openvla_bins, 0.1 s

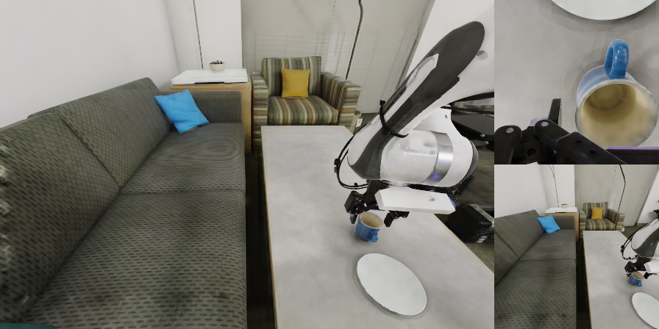R 350 170 568, 1 85 53, -99 -6 13, 88. Camera 510, -1 -84 -54

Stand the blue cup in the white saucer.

128 128 128 128 128 128 254
